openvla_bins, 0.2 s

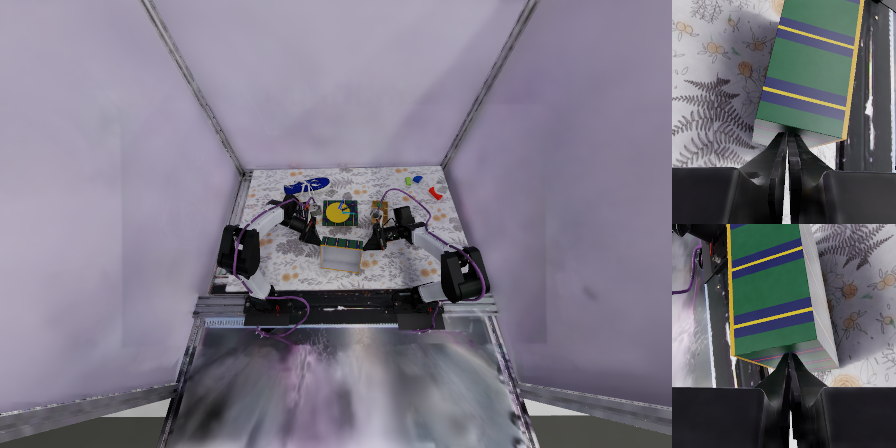R 120 95 907, -93 21 29, 22 -31 92, 0. L -69 75 923, 88 40 25, 5 44 -89, 0. Camera 958, -2 -50 -86

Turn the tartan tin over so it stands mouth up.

128 120 149 124 129 130 0 129 122 148 123 126 126 0
